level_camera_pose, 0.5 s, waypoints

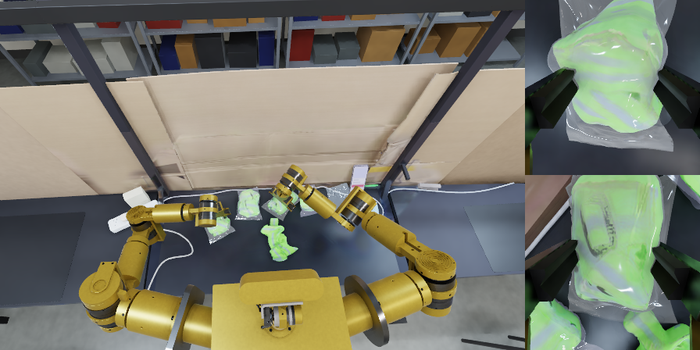R 89 1249 592, 5 94 33, 74 19 -64, 65. L -227 1261 499, -9 98 18, 92 1 39, 69. Camera 1292, 0 86 51, 100 1 0
R522812398505594533574519436065 L443815375491598518592501539069

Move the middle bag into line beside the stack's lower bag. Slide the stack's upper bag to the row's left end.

R522812398505594533574519436025 L443812376492598519592500539028
